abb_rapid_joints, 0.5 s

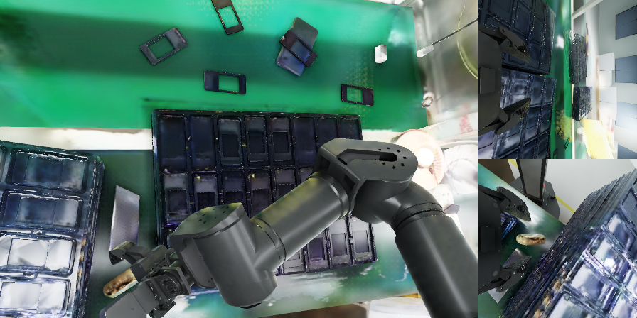R joints -57 -23 89 -124 -43 72 12, 215 87 53, -8 39 -92, 98 20 0, 92. L joints -6 20 33 -116 -25 56 -77, 482 448 219, 76 -30 -58, -37 -93 -1, 92. Camera 341 80 845, 3 -37 -93, -37 -87 33
T_ROB_R: MoveAbsJ [-57.1,-22.6,89.2,-123.5,-42.7,72.2,11.9], vmax, fine, tool0;
T_ROB_R: g_MoveTo 92.4;
T_ROB_L: MoveAbsJ [-5.9,19.8,32.8,-116.0,-25.3,55.5,-77.0], vmax, fine, tool0;
T_ROB_L: g_MoveTo 92.4;

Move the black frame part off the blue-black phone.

T_ROB_R: MoveAbsJ [-52.5,-25.5,74.9,-113.8,-52.7,71.4,2.1], vmax, fine, tool0;
